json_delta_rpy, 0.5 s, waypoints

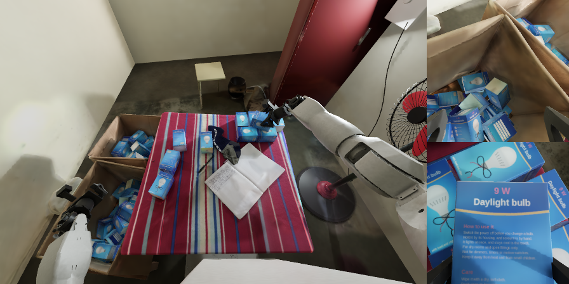R 778 -230 111, 24 52 -82, 90 -43 -1, 67. L 364 603 95, 67 37 -65, 65 -71 27, 89. Base. Head 0 57. Camera 160 62 830, 55 0 -84, 0 -100 0

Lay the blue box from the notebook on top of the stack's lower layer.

{"right": {"position": {"x": 1.3, "y": 0.3, "z": 1.9}, "rotation": {"roll": 0.1, "pitch": -0.2, "yaw": 0.3}, "grip": 0.71}, "left": {"position": {"x": 0.1, "y": -0.1, "z": 0.0}, "grip": 1.00}, "head": {"pan": 0.0, "tilt": 0.1}}
